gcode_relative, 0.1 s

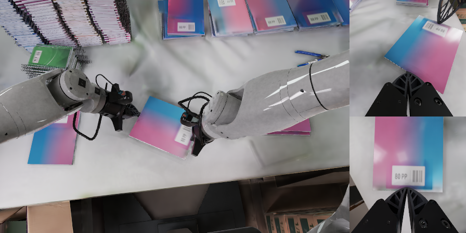R 326 -86 50, 11 23 -97, 87 -49 -1, 0. L 429 95 46, 3 -55 -83, -100 -4 -1, 0. Camera 109 8 815, 36 -4 -93, -12 -99 0

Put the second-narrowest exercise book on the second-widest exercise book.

T1 G91 G1 X0.6 Y-5.7 Z0.3 A0.0 B0.0 C0.7 S0.1
T2 G91 G1 X-0.4 Y-5.3 Z0.4 A0.0 B-0.1 C0.8 S0.0
